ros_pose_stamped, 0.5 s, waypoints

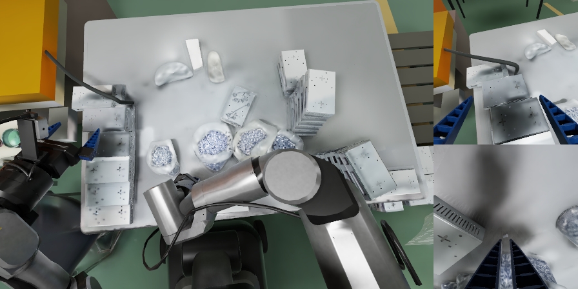R 276 23 28, 19 -17 -97, 68 73 0, 12. L 439 324 206, 78 -19 -59, -25 -97 -2, 101. Camera 267 -23 754, 18 -3 -98, -9 -100 1
right_pose: {position: {x: 0.2764, y: 0.0233, z: 0.0282}, orientation: {x: 0.362, y: 0.923, z: -0.046, w: 0.123}}
right_gripper: {position: 0.0115}
left_pose: {position: {x: 0.4386, y: 0.3237, z: 0.2055}, orientation: {x: 0.884, y: -0.119, z: 0.450, w: 0.048}}
left_gripper: {position: 0.1010}

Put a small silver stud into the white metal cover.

right_pose: {position: {x: 0.2782, y: 0.0271, z: 0.0335}, orientation: {x: 0.608, y: 0.788, z: -0.062, w: 0.080}}
right_gripper: {position: 0.0104}
